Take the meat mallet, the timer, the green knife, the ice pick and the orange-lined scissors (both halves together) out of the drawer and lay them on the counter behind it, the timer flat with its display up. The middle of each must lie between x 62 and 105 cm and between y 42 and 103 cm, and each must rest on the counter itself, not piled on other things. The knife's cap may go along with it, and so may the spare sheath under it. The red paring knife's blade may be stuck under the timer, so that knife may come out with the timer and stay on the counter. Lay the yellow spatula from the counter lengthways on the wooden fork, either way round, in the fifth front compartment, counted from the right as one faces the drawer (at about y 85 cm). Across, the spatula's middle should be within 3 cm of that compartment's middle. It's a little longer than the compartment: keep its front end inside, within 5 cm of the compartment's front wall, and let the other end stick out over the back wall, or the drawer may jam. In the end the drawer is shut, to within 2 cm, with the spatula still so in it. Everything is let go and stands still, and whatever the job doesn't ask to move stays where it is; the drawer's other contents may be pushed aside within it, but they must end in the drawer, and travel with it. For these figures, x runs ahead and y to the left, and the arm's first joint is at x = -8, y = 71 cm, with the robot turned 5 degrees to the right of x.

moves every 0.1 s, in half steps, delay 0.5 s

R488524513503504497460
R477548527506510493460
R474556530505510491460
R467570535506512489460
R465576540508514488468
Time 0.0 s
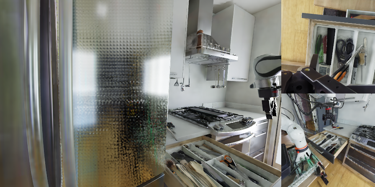C504 R681541404513598486415504447088e678469294

R464580543510516487478
R464582545510516487488
R465584547510516487500
R467582546509516485500
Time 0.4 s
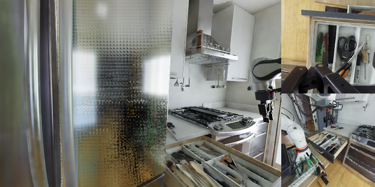C504 R678546406515598487414507450059e677468296

R468582548509516485500
R468582548508516484500
R470582547509516485500
R468584548511516485500
